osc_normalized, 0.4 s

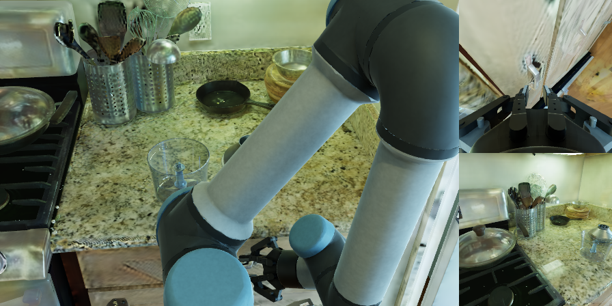R 293 -79 -83, 48 72 -50, -69 -4 -72, 28. Camera -421 -6 763, 80 -4 -60, -5 -100 0

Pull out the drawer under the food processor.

[0.029, 0.003, -0.062, 0.005, -0.025, 0.003, 0.34]
